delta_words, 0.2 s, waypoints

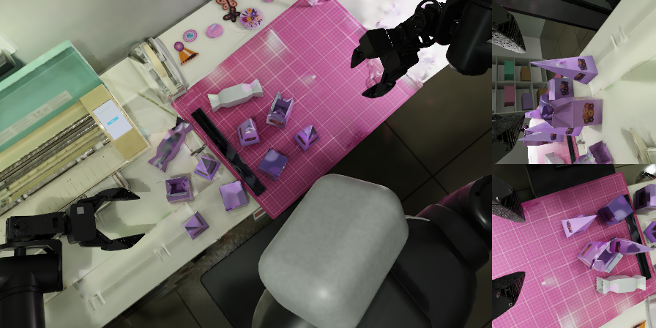R 273 931 392, -34 94 -7, -32 -4 95, 68. L -242 955 66, 81 57 15, -18 0 98, 80. Camera 1130, 0 98 19, 100 0 0

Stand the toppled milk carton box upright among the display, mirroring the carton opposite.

R right 0 tipaway 0 close 1 L left 1 up 4 near 3 tipaway 0 open 1
